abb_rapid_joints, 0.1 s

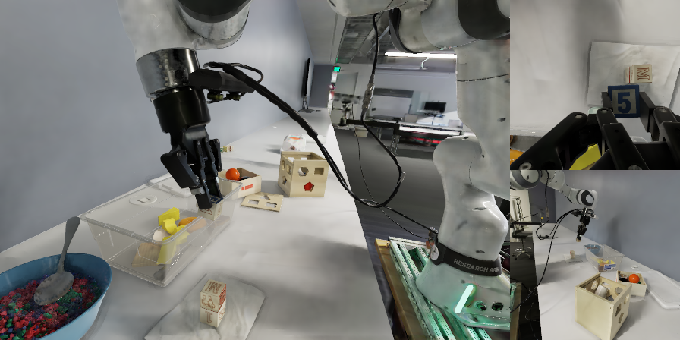R joints 22 21 3 -86 7 90 25, 521 275 187, -34 2 -94, 3 100 1, 30. Camera 365 617 354, 23 -93 -30, -96 -26 8
MoveAbsJ [21.7,21.2,2.8,-86.1,7.4,90.4,25.4], vmax, fine, tool0;
g_MoveTo 30.0;

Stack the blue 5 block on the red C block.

MoveAbsJ [24.7,26.1,4.7,-83.7,8.6,89.2,28.9], vmax, fine, tool0;
g_MoveTo 0.0;
